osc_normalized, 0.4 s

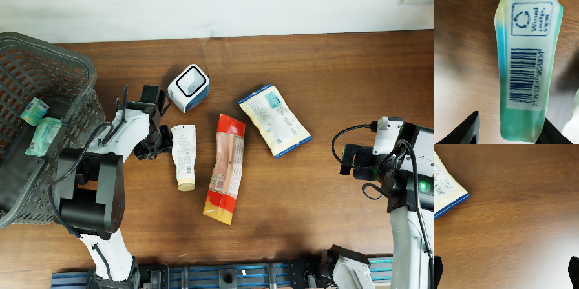R 245 -325 214, 54 -13 -83, -16 -99 4, 97. L 344 192 38, 3 4 -100, 28 -96 -3, 41. Camera 15 30 919, 36 -2 -93, -5 -100 0

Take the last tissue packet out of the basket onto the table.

[0.000, 0.000, 0.000, 0.000, 0.000, 0.000, -1.00, 0.046, 0.020, 0.579, 0.034, -0.057, -0.051, 0.13]
